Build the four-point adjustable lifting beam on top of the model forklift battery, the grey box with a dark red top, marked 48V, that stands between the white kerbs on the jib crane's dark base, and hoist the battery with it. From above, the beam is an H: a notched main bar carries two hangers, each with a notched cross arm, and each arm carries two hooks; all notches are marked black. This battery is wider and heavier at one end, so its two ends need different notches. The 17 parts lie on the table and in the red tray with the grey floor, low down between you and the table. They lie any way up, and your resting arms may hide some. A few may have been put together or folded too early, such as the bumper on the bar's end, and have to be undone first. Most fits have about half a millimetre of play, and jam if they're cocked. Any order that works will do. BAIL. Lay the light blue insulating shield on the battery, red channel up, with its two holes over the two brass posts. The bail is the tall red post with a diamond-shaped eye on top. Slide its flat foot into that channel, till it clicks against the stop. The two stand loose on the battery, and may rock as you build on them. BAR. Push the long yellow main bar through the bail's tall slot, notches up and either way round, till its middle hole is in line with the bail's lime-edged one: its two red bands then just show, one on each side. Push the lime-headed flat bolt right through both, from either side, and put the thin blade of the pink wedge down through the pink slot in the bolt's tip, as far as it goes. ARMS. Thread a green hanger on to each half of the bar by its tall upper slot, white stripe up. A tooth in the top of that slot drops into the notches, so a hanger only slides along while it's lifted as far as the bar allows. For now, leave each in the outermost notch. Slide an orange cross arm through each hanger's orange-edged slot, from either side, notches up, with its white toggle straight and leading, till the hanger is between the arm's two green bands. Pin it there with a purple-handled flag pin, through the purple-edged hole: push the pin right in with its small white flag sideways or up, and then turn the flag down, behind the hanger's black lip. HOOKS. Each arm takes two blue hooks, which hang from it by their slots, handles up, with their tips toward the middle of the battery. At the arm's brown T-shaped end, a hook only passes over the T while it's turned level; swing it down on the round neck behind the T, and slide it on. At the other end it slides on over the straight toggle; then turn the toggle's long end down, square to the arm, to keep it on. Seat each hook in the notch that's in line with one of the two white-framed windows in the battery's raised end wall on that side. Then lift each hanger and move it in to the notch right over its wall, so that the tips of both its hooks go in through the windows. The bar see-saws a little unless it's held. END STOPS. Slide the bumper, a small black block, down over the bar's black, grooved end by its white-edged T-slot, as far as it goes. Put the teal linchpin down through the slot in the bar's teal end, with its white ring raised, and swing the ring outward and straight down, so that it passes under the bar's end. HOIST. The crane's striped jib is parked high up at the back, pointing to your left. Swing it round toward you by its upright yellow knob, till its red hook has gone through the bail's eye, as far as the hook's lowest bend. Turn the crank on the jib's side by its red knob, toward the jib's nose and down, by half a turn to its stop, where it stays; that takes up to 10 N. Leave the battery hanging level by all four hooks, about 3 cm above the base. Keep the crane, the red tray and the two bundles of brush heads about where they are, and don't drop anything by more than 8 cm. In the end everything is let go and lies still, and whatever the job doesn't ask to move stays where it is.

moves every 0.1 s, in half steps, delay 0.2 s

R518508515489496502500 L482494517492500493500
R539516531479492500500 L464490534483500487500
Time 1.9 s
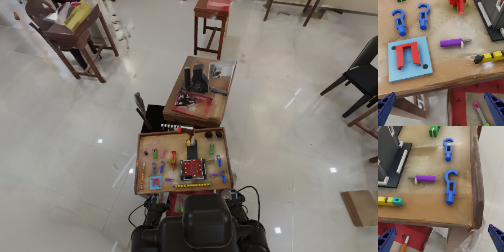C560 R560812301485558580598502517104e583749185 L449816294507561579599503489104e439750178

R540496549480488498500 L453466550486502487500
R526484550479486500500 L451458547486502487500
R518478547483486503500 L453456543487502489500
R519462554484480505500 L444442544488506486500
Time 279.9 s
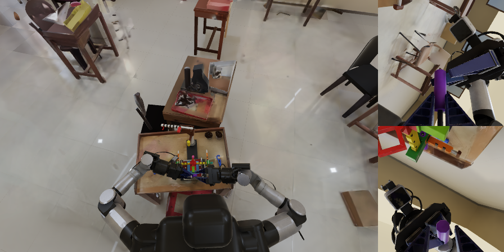C560 R506774318412544516507546412029e619741263 L503771315594529484533414538013e404736275

R497504499500500500471
R499502498500500500471
R500502500499500498484
R500502500500502500488
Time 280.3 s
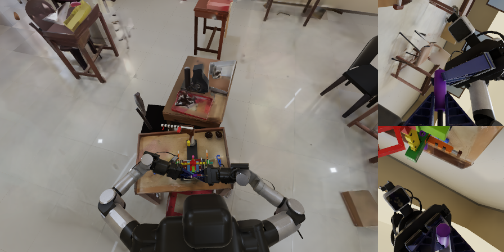C560 R505774318411544516507547412015e618742264 L503771315594529484533414538013e404736275

R500502500500502500488
R500500500500500500488
hold
hold
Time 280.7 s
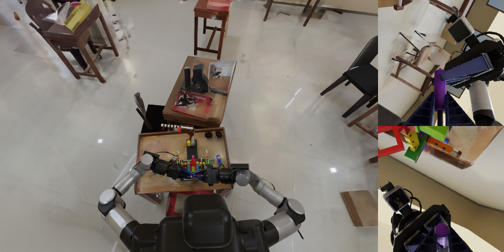C560 R505774318412544516507546412013e618742264 L503771315594529484533414538013e404736275

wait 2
L499500498499500498514
L499500498499500498510
L500502500500498500508
hold
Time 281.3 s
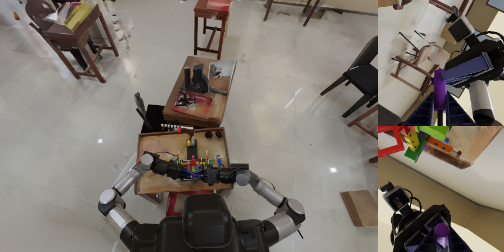C560 R505774318412544516507546412013e618742264 L503771314594529484533414538019e404736274

hold
hold
L481494504
L465490507
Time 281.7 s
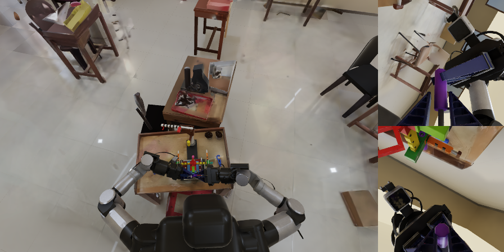C560 R505774318412544516507546412013e618742264 L503771314594529485533414538023e404736274

L472492507
L476494507
L475492505
L473494506
